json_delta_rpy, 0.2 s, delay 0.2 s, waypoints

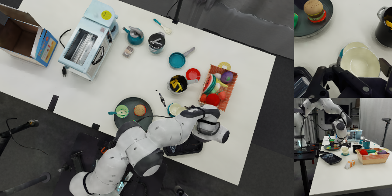R 520 -268 89, 23 63 -74, 94 -34 0, 82. Camera 315 -120 1395, 16 6 -98, 34 -94 0

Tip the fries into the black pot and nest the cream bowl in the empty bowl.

{"arm": {"position": {"x": 16.2, "y": 36.2, "z": -16.1}, "rotation": {"roll": -0.3, "pitch": -0.4, "yaw": -0.4}, "grip": 0.49}}
